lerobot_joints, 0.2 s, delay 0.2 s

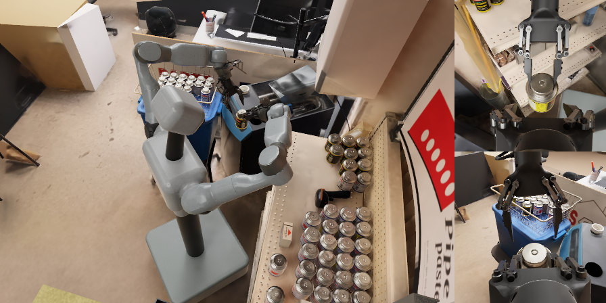R joints 67 69 -95 87 99 -13 -49, 440 175 111, -14 78 -61, 98 18 -1, 44. L joints 72 57 -33 -99 -90 6 62, 435 220 113, 14 -53 -84, -97 -23 -1, 86. Camera -179 -770 1267, 29 53 -80, 87 -49 0
{"right_j1.pos": 66.8, "right_j2.pos": 68.5, "right_j3.pos": -95.4, "right_j4.pos": 86.9, "right_j5.pos": 99.3, "right_j6.pos": -12.6, "right_j7.pos": -48.9, "right_grip.pos": 49, "left_j1.pos": 72.3, "left_j2.pos": 57.2, "left_j3.pos": -32.7, "left_j4.pos": -98.9, "left_j5.pos": -90.2, "left_j6.pos": 5.7, "left_j7.pos": 62.0, "left_grip.pos": 96}

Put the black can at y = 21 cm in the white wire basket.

{"right_j1.pos": 66.8, "right_j2.pos": 68.5, "right_j3.pos": -95.4, "right_j4.pos": 86.9, "right_j5.pos": 99.3, "right_j6.pos": -12.6, "right_j7.pos": -48.9, "right_grip.pos": 0, "left_j1.pos": 76.4, "left_j2.pos": 58.8, "left_j3.pos": -36.8, "left_j4.pos": -101.9, "left_j5.pos": -92.5, "left_j6.pos": 7.4, "left_j7.pos": 55.8, "left_grip.pos": 96}
